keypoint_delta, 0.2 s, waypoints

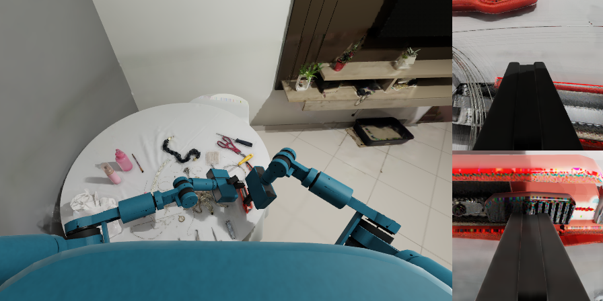R 92 774 370, -37 92 -9, 24 0 -97, 0. L 73 775 447, 77 56 30, 36 1 -93, 0. Base. Head 0 50. Camera 803, 0 76 64, 100 -1 0

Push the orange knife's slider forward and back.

R494500518503501502503501502 L500500500499500499500500499 E500499
